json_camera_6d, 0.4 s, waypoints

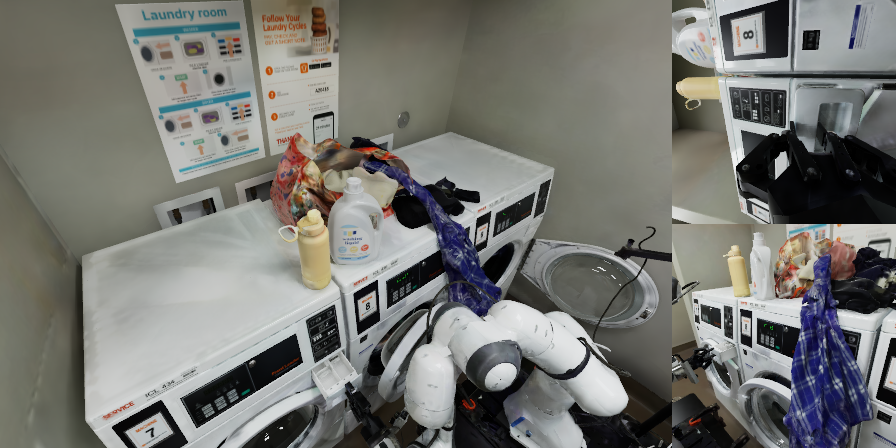R 39 532 1010, -55 -62 57, -9 72 69, 37. Camera 752, 0 -80 -60
{"arm": {"position": [0.039, 0.532, 1.010], "rotation": [0.832, -0.328, 0.446, -0.089, 0.716, 0.693], "gripper": 0.037}}

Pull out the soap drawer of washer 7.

{"arm": {"position": [0.049, 0.542, 0.999], "rotation": [0.832, -0.332, 0.444, -0.079, 0.722, 0.687], "gripper": 0.000}}
